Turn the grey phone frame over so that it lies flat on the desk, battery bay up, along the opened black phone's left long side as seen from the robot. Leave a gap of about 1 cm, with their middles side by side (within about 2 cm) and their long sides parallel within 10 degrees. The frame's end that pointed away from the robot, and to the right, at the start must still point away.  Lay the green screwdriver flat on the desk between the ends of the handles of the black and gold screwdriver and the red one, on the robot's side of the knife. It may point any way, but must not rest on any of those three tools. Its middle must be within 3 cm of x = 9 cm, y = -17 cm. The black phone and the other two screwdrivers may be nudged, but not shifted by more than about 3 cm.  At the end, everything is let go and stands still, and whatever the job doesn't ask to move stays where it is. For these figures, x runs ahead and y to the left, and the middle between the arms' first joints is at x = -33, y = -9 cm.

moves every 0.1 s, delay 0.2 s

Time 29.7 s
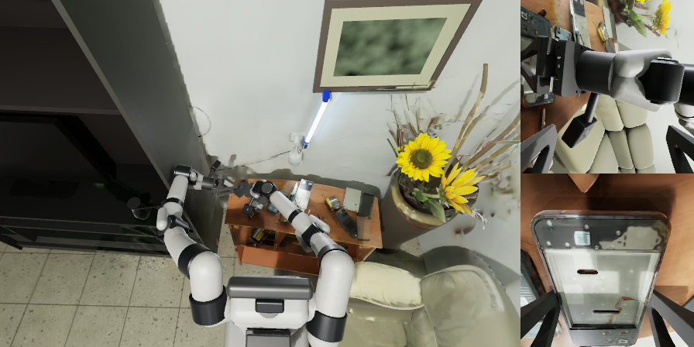C557 R495816415511597521412500547069e546740338 L470776406595529496528407476088e428720335

R503501502
R503500501
R502500502
R502500502
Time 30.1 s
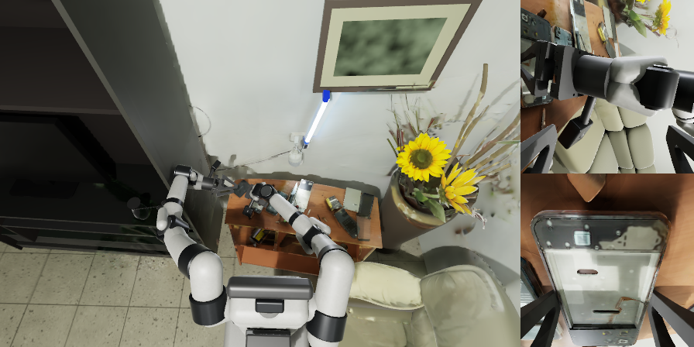C557 R496817415512596523412500547069e547742337 L470776406595529496528407476088e428720335

R502500501
R502500501
hold
hold
hold
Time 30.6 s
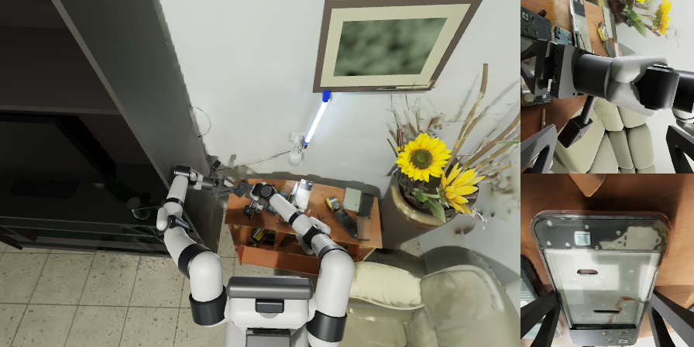C557 R496817415513596524412500547069e547742337 L470776406595529496528407476088e428720335

hold
R500500498
R498500496498500501490
R499500497495500502490
R500500498493500503490
R501500500494500503490
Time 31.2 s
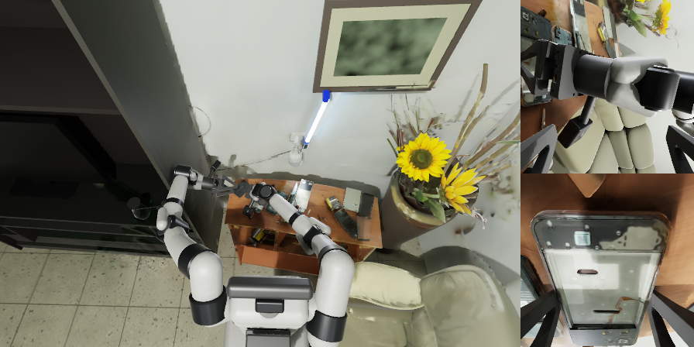C557 R496817415513596524412500547069e547742337 L470776406595529496528407476088e428720335

R500499501495500503490
R501499503497500502490
R502499504
R501499503501500500490
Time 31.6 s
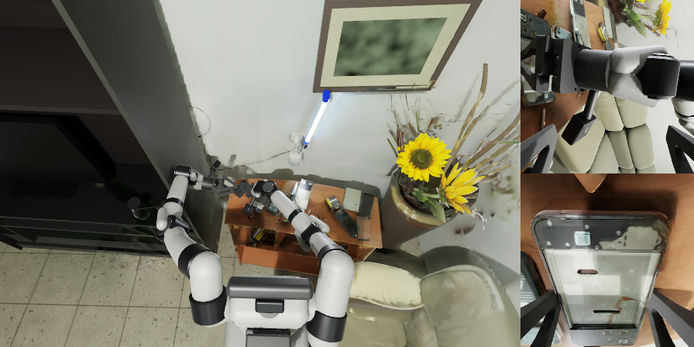C557 R496817415510598517412500548069e545740339 L470776406595529496528407476088e428720335

R500499501502500499490
hold
hold
hold
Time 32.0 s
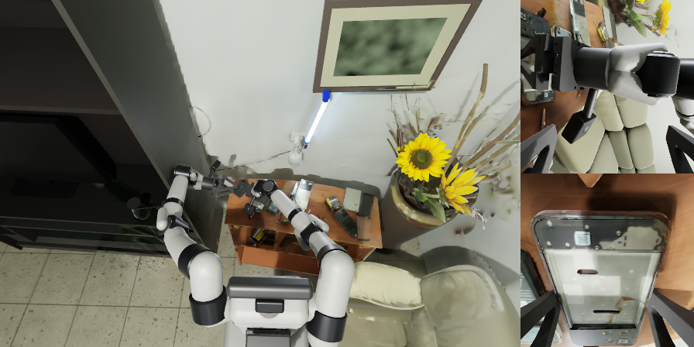C557 R496817415510598517412500548069e545739339 L470776406595529496528407476088e428720335

hold
R500500500500500500514
R500500500500500500509
R500500500500500500506
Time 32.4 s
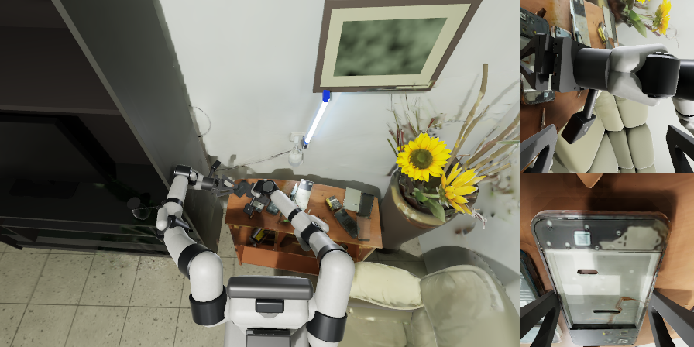C557 R496817415510598518412500548070e545739339 L470776406595529496528407476088e428720335

hold
hold
hold
hold
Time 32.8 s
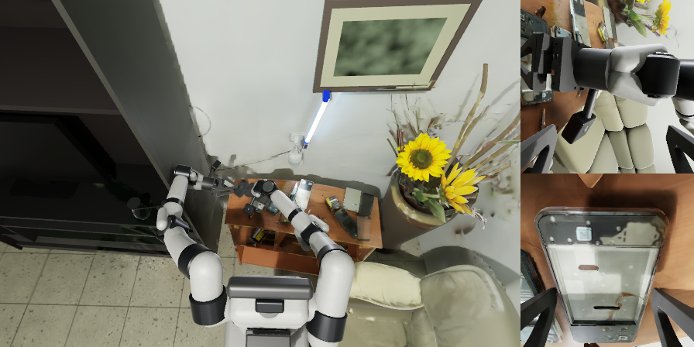C557 R496817415510598518412500548077e545740339 L470776406595529496528407476088e428720335

hold
R500489500
R500479500
R505466498
R511460495
R517462495
R520468495
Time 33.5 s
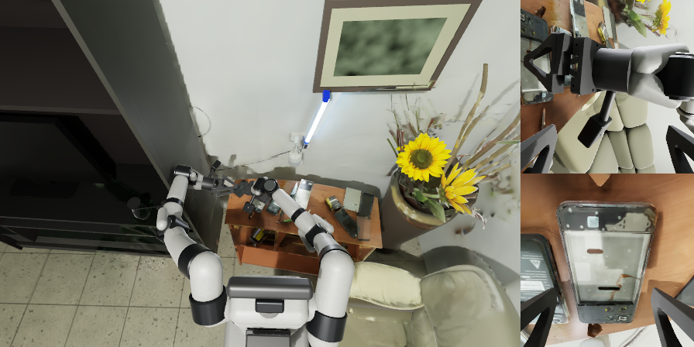C557 R497809414510598517412500547077e550740338 L470776406595529496528407476088e428720335

R515477494
R511482496e520484502
R505489498e512485504
R503491503
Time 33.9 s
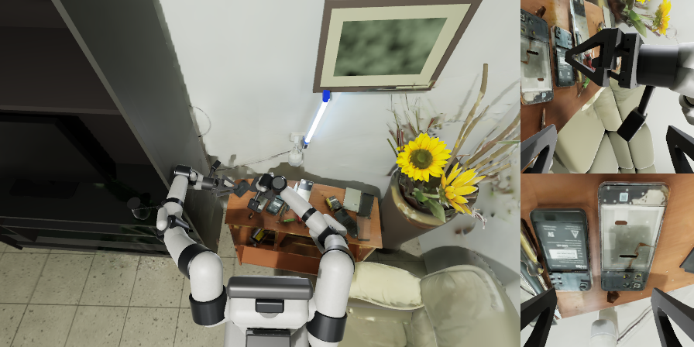C557 R503798411510598517412501548077e560739336 L470776406595529496528407476088e428720335

R500494504
R499495503
R498495503
R498495503
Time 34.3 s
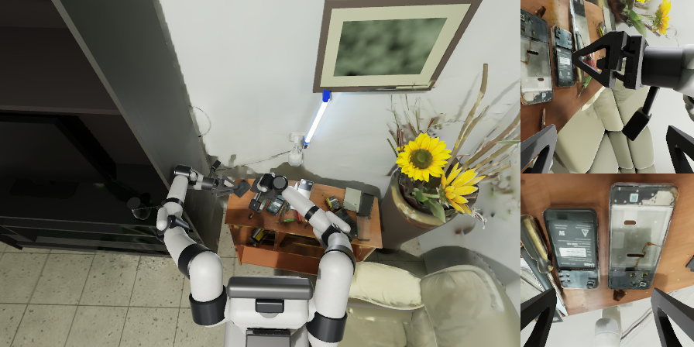C557 R504797410512598517412502547077e562736337 L470776406595529496528407476088e428720335

R498496503
R499497502
hold
hold
hold
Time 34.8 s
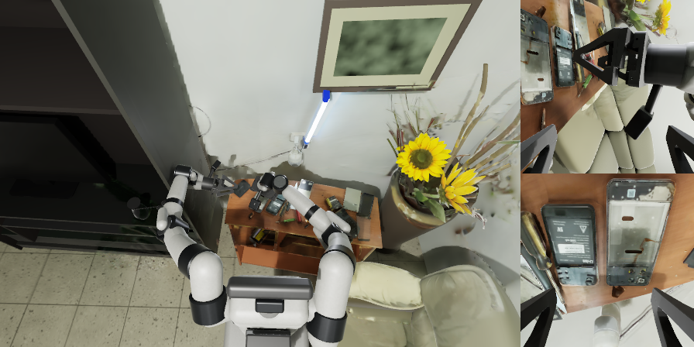C557 R504796411511598517412501548077e563736337 L470776406595529496528407476088e428720335

hold
hold
hold
hold
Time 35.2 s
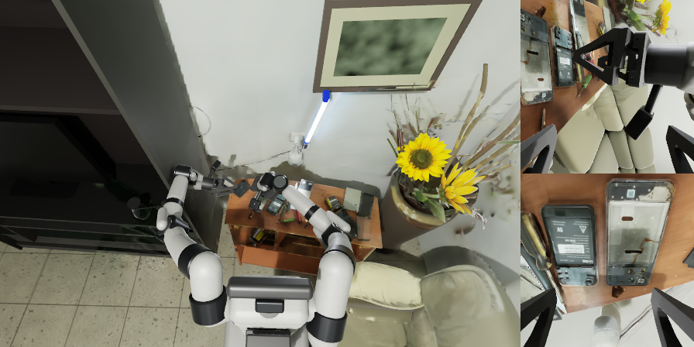C557 R504796411511598517412501548077e563736337 L470776406595529496528407476088e428720335

hold
hold
hold
hold
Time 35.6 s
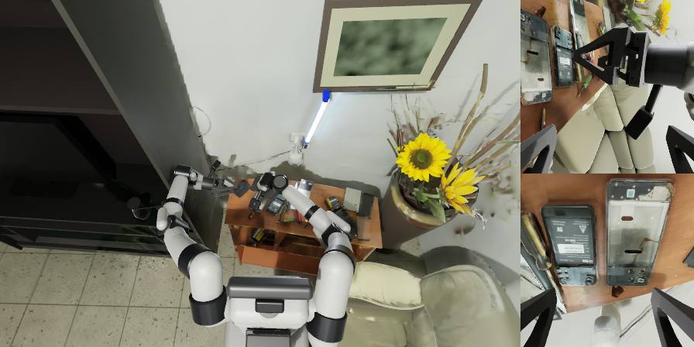C557 R504796411511598517412501548077e563736337 L470776406595529496528407476088e428720335

hold
hold
hold
hold
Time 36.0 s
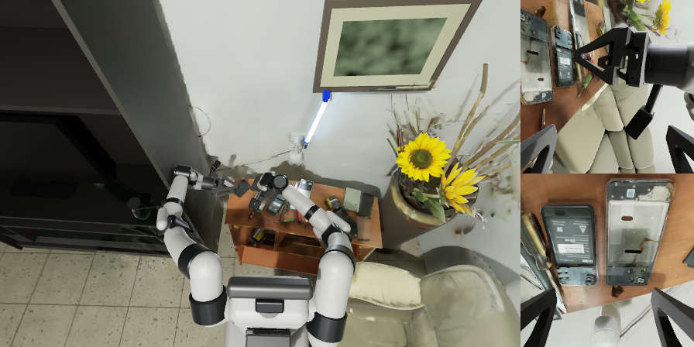C557 R504796411511598517412501548077e563736337 L470776406595529496528407476088e428720335

done
